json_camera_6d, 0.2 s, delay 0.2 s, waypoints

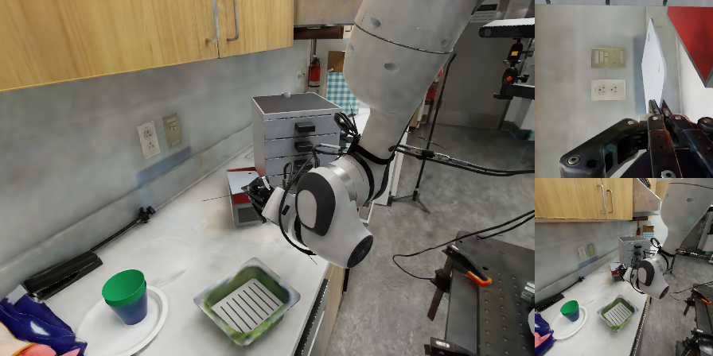R -53 31 723, -61 -29 74, 8 91 42, 4. Camera 545, -3 -88 -47
{"arm": {"position": [-0.053, 0.031, 0.723], "rotation": [0.786, -0.313, 0.533, 0.078, 0.906, 0.417], "gripper": 0.004}}

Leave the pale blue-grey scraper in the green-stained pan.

{"arm": {"position": [-0.053, 0.030, 0.719], "rotation": [0.784, -0.310, 0.538, 0.074, 0.906, 0.416], "gripper": 0.000}}
